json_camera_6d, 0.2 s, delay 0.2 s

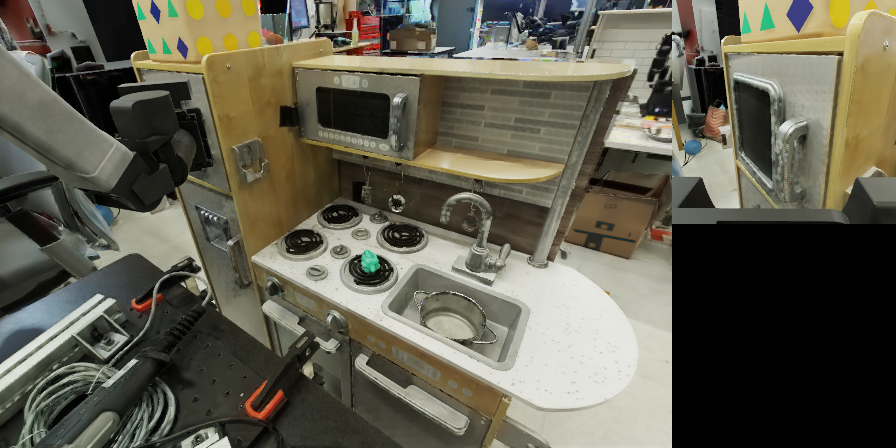R -276 -138 628, -24 -52 82, 97 -16 18, 37. Camera 580, -4 -84 -54
{"arm": {"position": [-0.276, -0.138, 0.628], "rotation": [-0.042, -0.837, -0.545, 0.970, -0.165, 0.177], "gripper": 0.037}}

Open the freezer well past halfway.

{"arm": {"position": [-0.285, -0.152, 0.650], "rotation": [-0.044, -0.836, -0.547, 0.970, -0.166, 0.177], "gripper": 0.036}}
